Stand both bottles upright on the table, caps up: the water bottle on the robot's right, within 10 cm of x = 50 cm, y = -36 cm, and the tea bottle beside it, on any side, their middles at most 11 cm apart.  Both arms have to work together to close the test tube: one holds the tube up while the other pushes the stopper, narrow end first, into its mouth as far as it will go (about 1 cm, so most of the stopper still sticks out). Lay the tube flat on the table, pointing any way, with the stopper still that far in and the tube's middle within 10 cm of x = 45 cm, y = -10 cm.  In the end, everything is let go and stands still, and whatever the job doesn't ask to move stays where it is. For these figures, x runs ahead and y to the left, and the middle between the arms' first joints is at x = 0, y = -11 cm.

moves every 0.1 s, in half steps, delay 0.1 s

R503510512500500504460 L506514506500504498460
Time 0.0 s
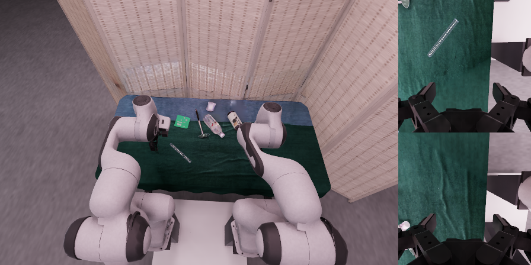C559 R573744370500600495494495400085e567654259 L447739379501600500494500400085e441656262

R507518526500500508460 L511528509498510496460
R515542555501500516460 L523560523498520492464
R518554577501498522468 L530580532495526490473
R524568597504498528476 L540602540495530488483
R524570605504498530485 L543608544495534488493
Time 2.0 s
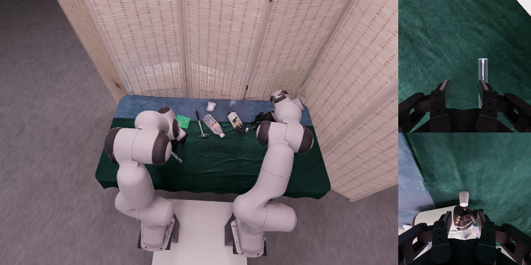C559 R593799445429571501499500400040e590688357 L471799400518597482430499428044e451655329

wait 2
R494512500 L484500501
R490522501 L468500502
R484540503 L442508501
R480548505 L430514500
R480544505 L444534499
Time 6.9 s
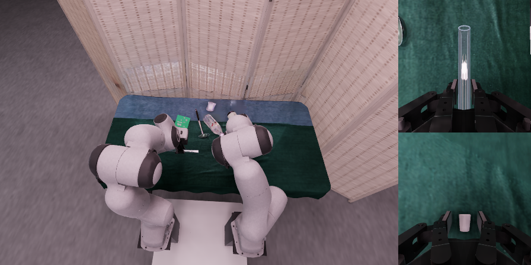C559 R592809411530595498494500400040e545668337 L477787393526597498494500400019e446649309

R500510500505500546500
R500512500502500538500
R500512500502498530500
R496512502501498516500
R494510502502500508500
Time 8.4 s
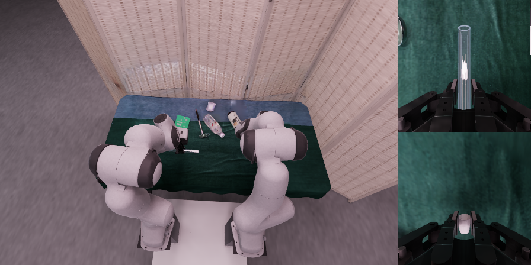C559 R586802409499600500494500400018e565658330 L477787393526597498494500400019e446649309

R393462454500500504490 L514500499
R383466453500500504490 L526500498
R379468449500500506490 L554500497
R381468451 L572500496
R383468453500500504490 L582502495
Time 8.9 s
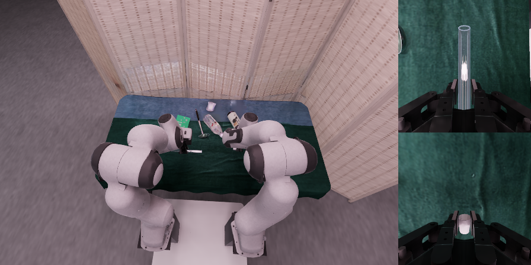C559 R556793397495600500494500400018e565651314 L486787392526597498494499400019e448649310

R385470455500500504490 L580502497
R404478468500502504490 L554502501
R421484477 L536500500
R451494489 L512500499
R470498496 L504500500
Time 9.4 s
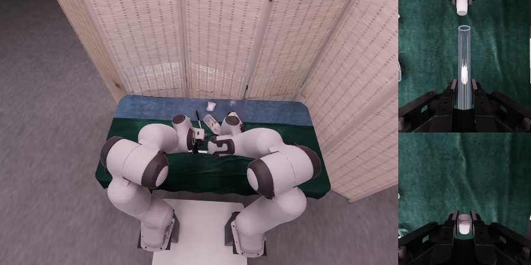C559 R533788390493600501494500400018e565649306 L499787391526597498494499400019e451650312

R492500500
hold
hold
hold
R494500500500500502490
R492500500
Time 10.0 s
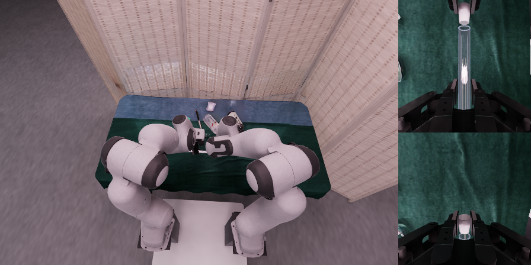C559 R531788390493600500494500400018e564649306 L499787391526597498494499400019e452650312

R488500501500502502490
R486502501
R482502501
R480500501
R480500503
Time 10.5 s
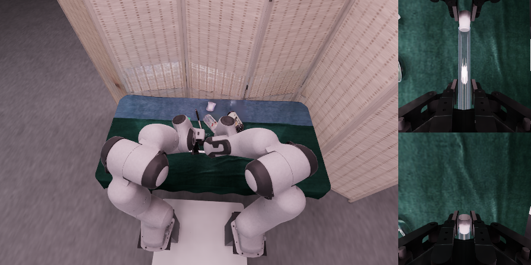C559 R528788390492600500493500400018e563650307 L499787391526597498494499400019e452650312

R478500503
R480500501
R482498501 L506498498
R486498501 L508496498
R486498503 L510496499
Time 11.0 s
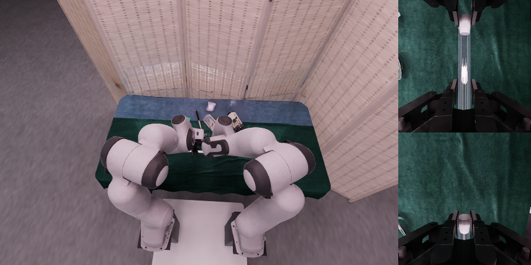C559 R526788390492600500493500400018e562650307 L498788392526597498494500400019e451650312

R486498503 L510496499
R488498501 L510496497
R488498501 L510496497
R488498501 L510496497
R488498501 L510496497
R488498501 L510496497
R496498500 L510496497
R504498500 L510496497
R502498500502500502531 L510496497
R502498500502500502531 L510496497
R498498500502500502530 L506498498
R500500496500500500521
R508492498500500500513 L496514502
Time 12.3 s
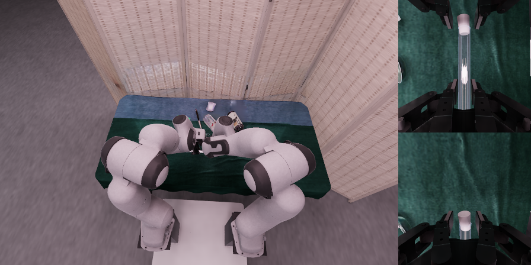C559 R526788390492600501492500400044e563650306 L499787391526597498494500400019e453650314

R518484497500500500505 L498526506
R538474506504490498500 L501554514
R551472515506482496500 L503574520
R558482537512466491537 L505582522
R555492553517450487537 L505578520
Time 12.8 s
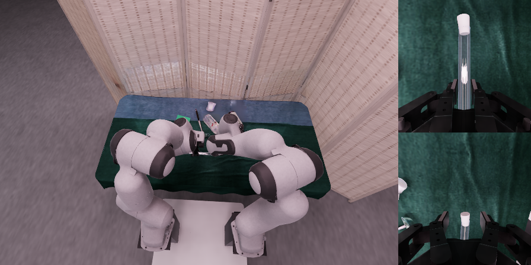C559 R535783394494600504507505400052e565649305 L499801394526597497494499400019e457654324

R554506573523440483533 L503554516
R553514577523434481525 L501540510
R551516581525432483516 L502520506
R549512579525432483508 L502512502
R548510573523438485500 L500506500
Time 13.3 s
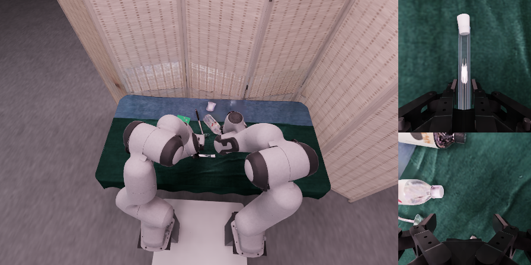C559 R548785413501597525565519426085e564651313 L499810396526597498494499400019e462659334

R544512568519444485500
R536508562517448487500 L500502502502500500526
R529508556517452489500 L500502502502500500526
R527508549516458491500 L500490500500500500526
R529508546514462491500 L498480500500500502517
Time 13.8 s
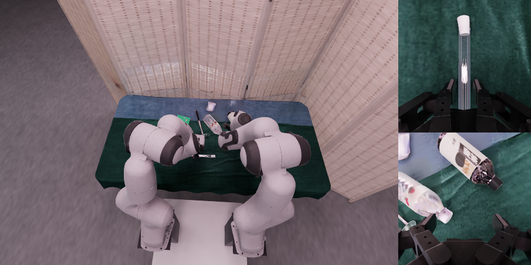C559 R557787429497592540593517467085e566656324 L500810396526596498494500400037e461658332

R527506547514462491500 L490450497500500500508
R525506547516460491500 L482430493
R531508550515456489500 L453414485498500500540
R531510556517450489500 L431410480500500502540
R532508562517450489500 L412414473500500502537
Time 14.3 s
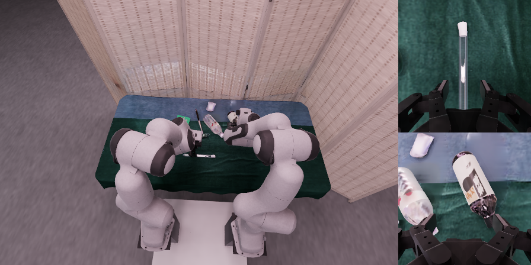C559 R565789441488586549599509509085e580662333 L491793394526596499494500400057e453652318

R534508560518450491500 L410418471500500500528
R521506543514462493500 L433442478498500500518
R514502531510474495500 L455464487498500502509
R503502510504488496500 L486490495
R494500504 L498498498
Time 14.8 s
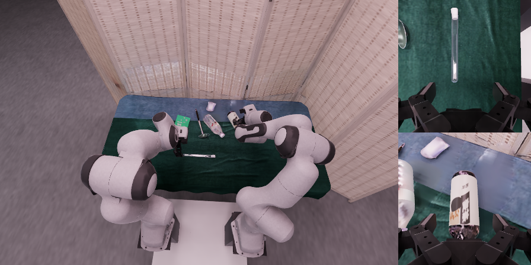C559 R571790451479582553593500537085e598670338 L476779390526597498494500400085e443648300

hold
hold
hold
hold
hold
hold
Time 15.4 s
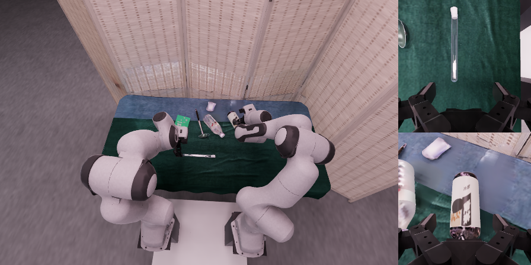C559 R571790451479582553593500537085e598671339 L477779390526597498494500400085e443648299

hold
R500512502
R498524508
R493552518
R490572529
R492576527
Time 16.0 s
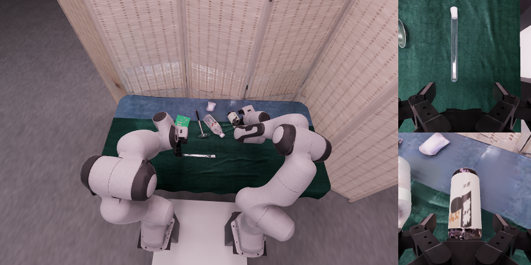C559 R569799453479582553593500537085e597675343 L477779390525597498494500400085e443648299

R494564526
R499538516
R499522510
R500508504502500500460
R500502502500500500460
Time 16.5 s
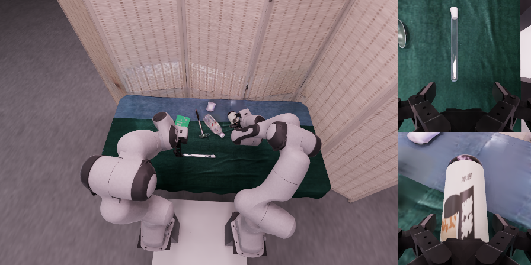C559 R569809457479582553593500537081e596683351 L477779390525597498494500400085e443648299

R498502502500500500460
R498502502500500500460
R500492500500500500460
R500484500500500500460
R507464484492500496460
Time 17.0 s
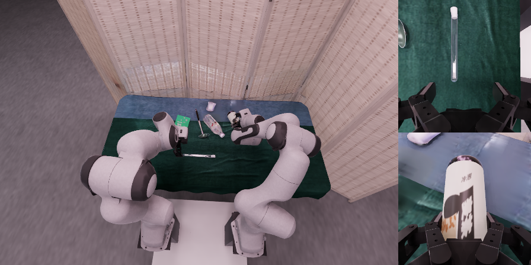C559 R569808457479582553593500537057e595680349 L477779390525597498494500400085e443648299

R514446469484500493460
R528436438467500486460
R534440422455498481490
R539450410444498475490
R539450414444498475490
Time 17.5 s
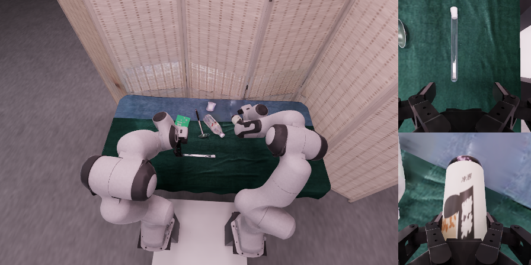C559 R576796440492597522592499539056e589667339 L477779390525597498494500400085e443648299

R539458418442498473490
R540462422440498471490
R540468428438496470490
R536470430436496472490
R536478432434498470490
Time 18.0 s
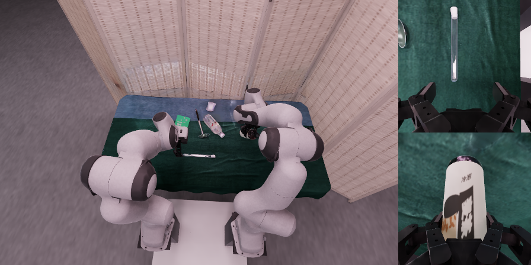C559 R586787417517593467591499542056e581665338 L477779390525597498494500400085e443648299

R536482432432498468490
R529494444440496471490
R523504455449496477490
R520516473467498486490
R513522485479500491490
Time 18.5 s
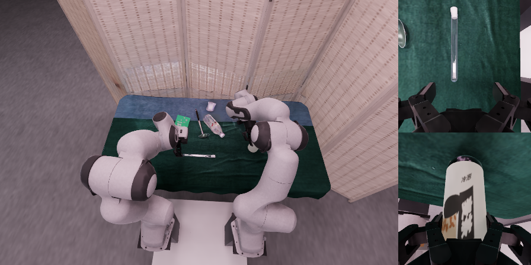C559 R593788402536560428590500545056e580677352 L477779390525597498494500400085e443648299

R506520500494500496490
R504514498
R500508502
R502508502
R502508502
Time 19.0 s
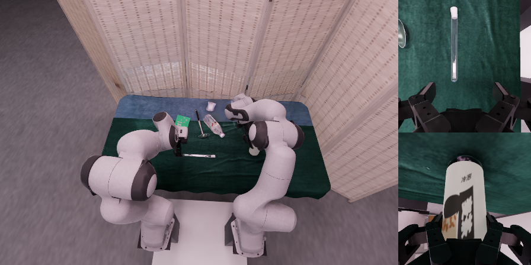C559 R593791402537557426590500544056e580682356 L477779390525597498494500400085e443648299

R502508502
R502508502
R502508500
R502508500
R502508500
R502508500
R502508500
R502508500500500502529
R502508500500500502529
R502508500500500500529
R500502500500500500521
R495490510500498500513
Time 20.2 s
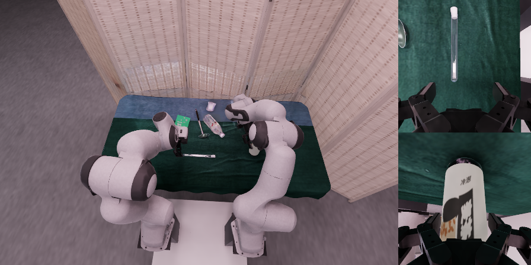C559 R593793402536557427590500544080e579683357 L477779390525597498494500400085e443648299

R491484517500500500505
R482470533
R475464548
R457466559510500507500
R445472561521498515500
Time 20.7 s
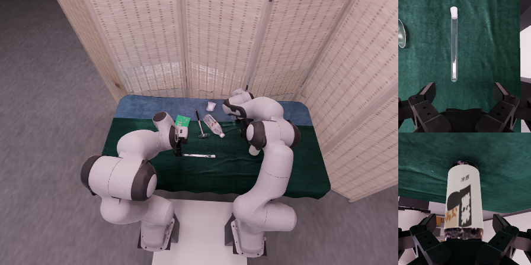C559 R588786412536560429589499545085e578682356 L477779390525597498494500400085e443648299

R431486554537496524500
R421498549550496531500
R414514541558496537500
R416516535560496537500
R416518537560496537500
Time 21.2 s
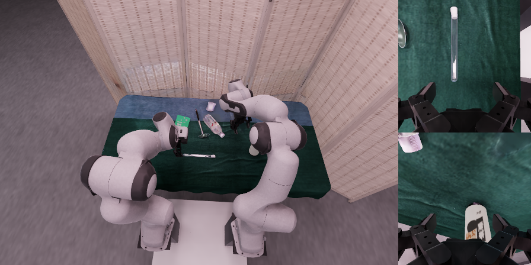C559 R567785427517592466587503549085e577671346 L477779390525597498494500400085e443648299

R418516537558496535500
R420516537556496535500
R422516537554496533500
R424514534552496533500
R426510536552496533500
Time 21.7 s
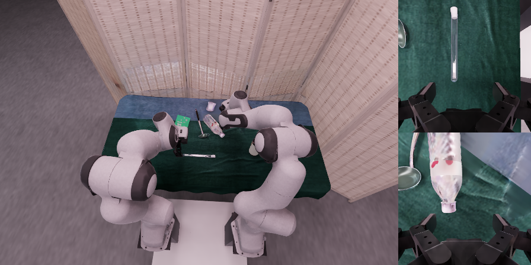C559 R545788439487598517584502554085e579664337 L477779390525597498494500400085e443648299

R434508534548496529500
R440512532542496526500
R457508523529498518500
R473504516521498513500
R492502506508500506500
